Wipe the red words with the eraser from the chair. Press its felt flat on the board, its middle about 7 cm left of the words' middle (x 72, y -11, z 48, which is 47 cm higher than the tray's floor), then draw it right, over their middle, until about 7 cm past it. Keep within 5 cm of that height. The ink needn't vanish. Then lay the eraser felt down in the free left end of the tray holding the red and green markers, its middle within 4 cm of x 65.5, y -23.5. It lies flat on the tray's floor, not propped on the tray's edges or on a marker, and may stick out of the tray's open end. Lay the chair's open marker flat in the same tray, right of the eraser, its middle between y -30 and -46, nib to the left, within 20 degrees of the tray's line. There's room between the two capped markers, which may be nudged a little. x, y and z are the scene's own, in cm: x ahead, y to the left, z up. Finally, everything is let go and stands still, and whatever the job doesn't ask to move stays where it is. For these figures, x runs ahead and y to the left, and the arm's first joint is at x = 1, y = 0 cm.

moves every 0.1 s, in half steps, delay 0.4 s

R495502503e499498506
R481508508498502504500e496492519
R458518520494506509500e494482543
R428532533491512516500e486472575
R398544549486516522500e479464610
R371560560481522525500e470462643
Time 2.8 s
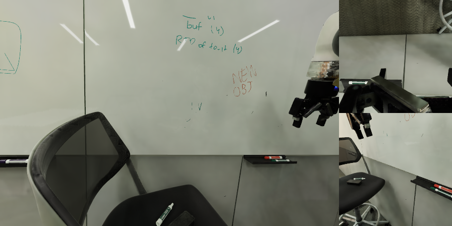C507 R624522367510597521401512491089e643434239

R350576568475526527500e459464672
R330594571472530529500e449474693
R314614568467534530500e439488710
R304632561463540531500e428508720
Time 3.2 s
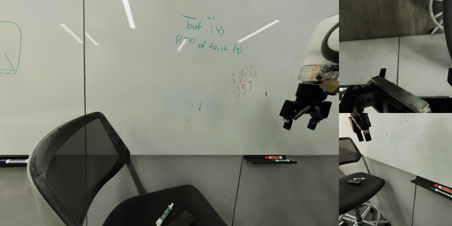C507 R613527370502599516400503497089e641432249

R297648551459544528500e420528721
R295660537457546525500e412550717
R297668523455548524500e409572706
R305674511455550519500e408590690
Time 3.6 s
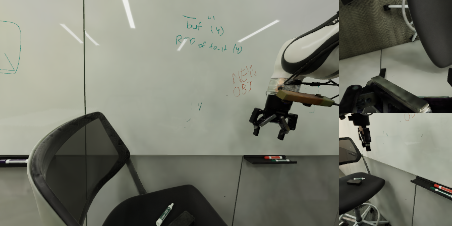C507 R589541376489599502401489512089e635429272

R318674497455550516500e410602672
R334668486456548514500e414610650
R352656479458546510500e421612628
R372640477463542506500e431608604
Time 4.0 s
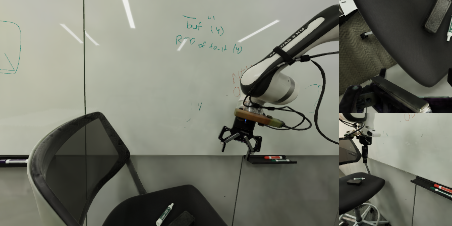C507 R561565376476596484409483537089e623436299

R393618479469538504500e442598581
R414592484476532504500e456580560
R438560494483524504500e471556539
R457528505491516504500e484534523
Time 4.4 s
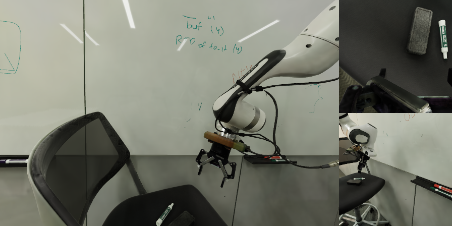C507 R540589370467590470420490559089e612449317

R472506512495512503500
R480494514498508504500
R484490511499508503500
R486492507499506503500
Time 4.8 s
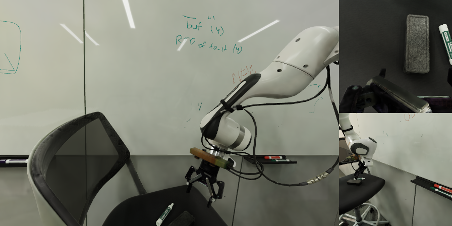C507 R531602366464586465427497568089e606459325

R487494506498506501500
R489494505
R492496503
R496500501
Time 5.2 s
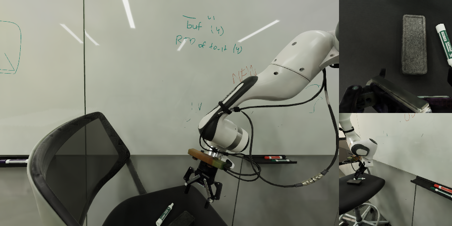C507 R530602367462586465428496569089e606460326

hold
hold
hold
R486520487
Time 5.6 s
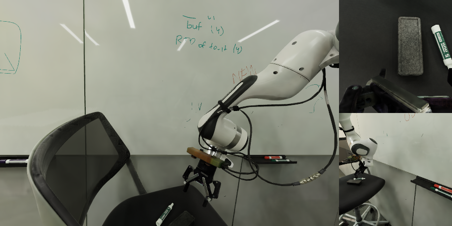C507 R529601368461586466430496571089e605460326

R473538475
R459554465500500500492
R454562461500500500492
R462550473502500499494
R467544481
R475534488
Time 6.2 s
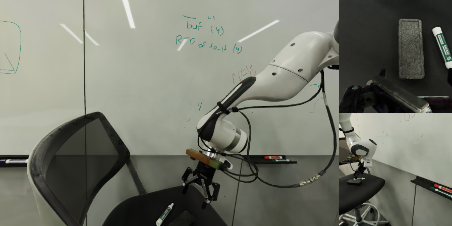C507 R526605365461585465430497571088e604462327

R477530492
R480526492
R484520494
R488518496
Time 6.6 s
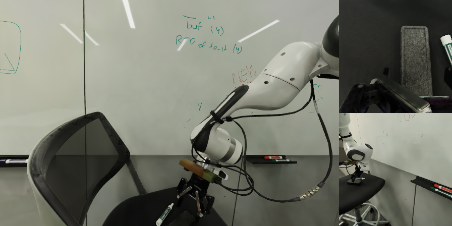C507 R521612360462585465429497571082e600467328

R489516498
R489518498
R489518498
R488520496
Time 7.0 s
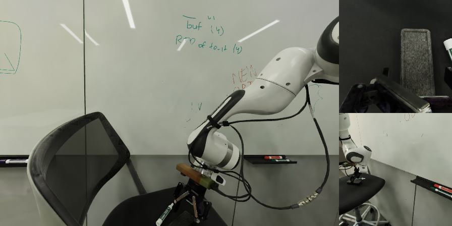C507 R519615358462585465430497571082e598470329

R492514498
R493510500
R497504502
R498502504
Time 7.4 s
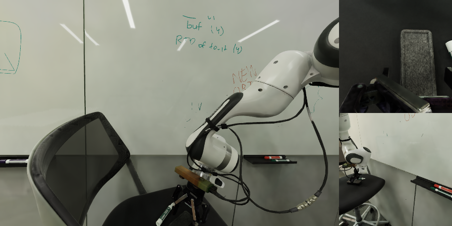C507 R517618357462585465430498571082e597471329

R498500504
hold
hold
hold
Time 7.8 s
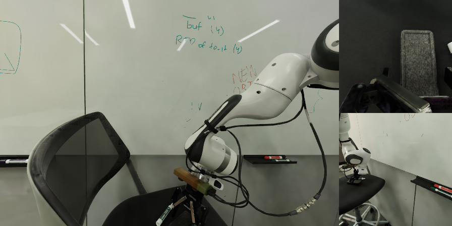C507 R517619357462585465430497571082e597472330

hold
hold
hold
hold
hold
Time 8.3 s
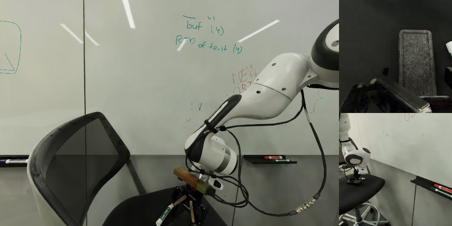C507 R517619357461586466430497571082e597472330

R503502501500500500460
R503502501500500500460
R503502501500500500460
R503500501500500500460
R501500502500500500460
R501500502500500500460
R501500502500500500460
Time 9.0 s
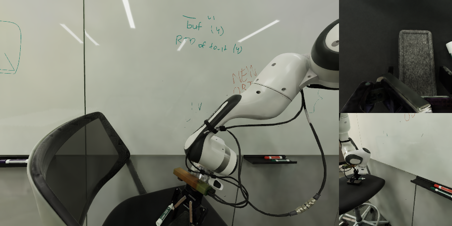C507 R517619357461586466430497571059e596472330

R500500500500500500460
hold
hold
hold
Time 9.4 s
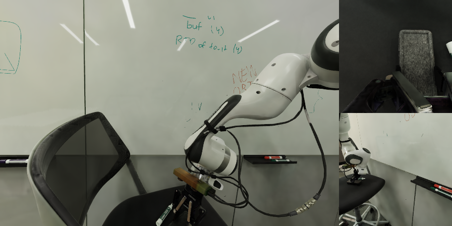C507 R517619357461586466430497571050e597472329

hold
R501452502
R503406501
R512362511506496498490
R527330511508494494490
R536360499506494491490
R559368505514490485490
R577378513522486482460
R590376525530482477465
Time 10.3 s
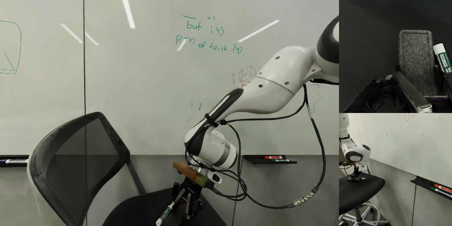C507 R514608362459586469430492571050e598466326

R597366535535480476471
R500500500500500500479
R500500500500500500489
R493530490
